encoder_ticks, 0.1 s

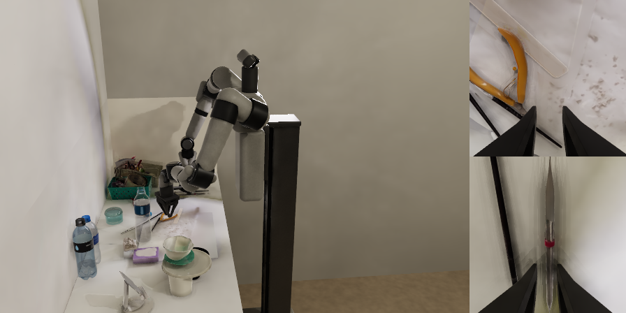R joints -41 69 -88 -83 -91 -26 -7, 261 -392 15, 1 0 -100, 0 100 0, 18. L joints -26 13 -75 -93 -60 15 -78, 354 -104 50, -2 -2 -100, -52 85 -1, 23. Torso joints 707. Base. Camera 286 1640 935, -11 -93 -34, -99 12 0
1584,2835,1041,1100,1011,1758,1963,18,1752,2196,1192,988,1367,2220,1160,23,707,0,0,2048

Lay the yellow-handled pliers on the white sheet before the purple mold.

1584,2835,1041,1100,1011,1758,1963,19,1752,2114,1190,1090,1343,2161,1163,25,707,0,0,2046
